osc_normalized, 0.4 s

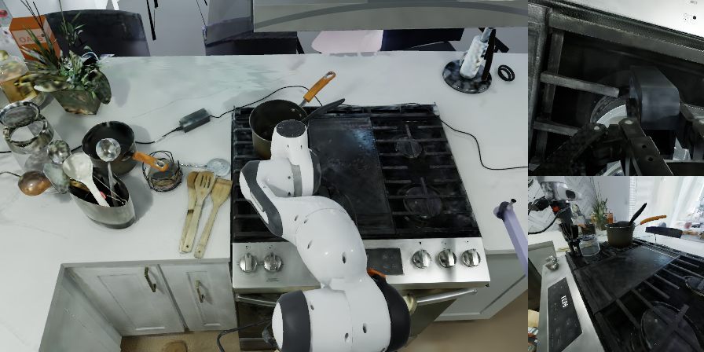R 377 -294 112, 0 0 -100, 44 90 0, 27. Camera -94 198 1206, 44 -39 -81, -66 -75 0

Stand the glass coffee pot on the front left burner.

[0.003, -0.001, -0.001, 0.000, 0.000, 0.000, 0.99]
